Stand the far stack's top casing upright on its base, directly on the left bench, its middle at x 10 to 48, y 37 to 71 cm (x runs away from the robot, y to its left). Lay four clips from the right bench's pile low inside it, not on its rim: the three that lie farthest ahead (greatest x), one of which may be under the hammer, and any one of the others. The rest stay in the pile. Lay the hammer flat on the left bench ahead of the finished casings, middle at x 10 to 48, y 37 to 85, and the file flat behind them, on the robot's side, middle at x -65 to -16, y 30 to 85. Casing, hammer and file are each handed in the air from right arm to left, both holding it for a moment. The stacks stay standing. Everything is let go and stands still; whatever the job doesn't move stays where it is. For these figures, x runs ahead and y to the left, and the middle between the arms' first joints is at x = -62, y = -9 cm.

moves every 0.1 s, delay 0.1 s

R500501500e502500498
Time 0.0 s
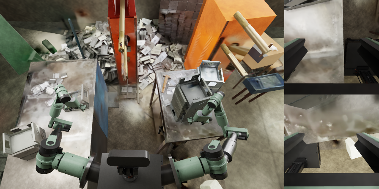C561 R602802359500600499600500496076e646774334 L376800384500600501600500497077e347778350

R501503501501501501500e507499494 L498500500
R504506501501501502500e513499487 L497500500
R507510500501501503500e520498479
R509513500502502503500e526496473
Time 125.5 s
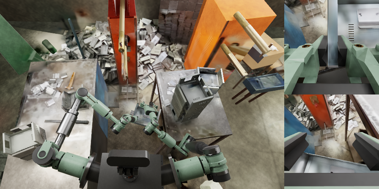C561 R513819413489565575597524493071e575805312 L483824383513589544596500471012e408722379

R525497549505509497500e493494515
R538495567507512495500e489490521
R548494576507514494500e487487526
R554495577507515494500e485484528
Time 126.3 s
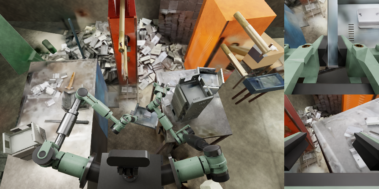C561 R550818463524552582593511465071e567795330 L483824383513589544596500471012e408722379

R529504529500505497500e492487516
R517503516500503498500e495492510
R506500507e498497504
hold
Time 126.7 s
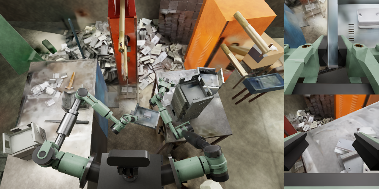C561 R561819474531551580591508459071e564791336 L483824383513589544596500471012e408722379

hold
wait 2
R509500503500502500500e499498502
R532502510500507498500e496493507
R557507517500513497500e493487514
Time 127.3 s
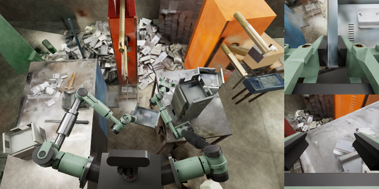C561 R564820475534551579590507457071e563789337 L483824383513589544596500471012e408722379

R570513518500515496500e491482519
R567521514498514496500e491479521
R554528507495511497500e491477522
R536530503494507499500e492478520
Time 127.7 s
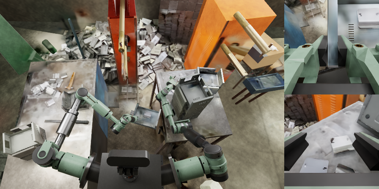C561 R591827480552550569579502439071e560783345 L483824383513589544596500471012e408722379

R519528501495504501500e494482515
R507519500497501501500e497489509
R501507500e499496503
hold
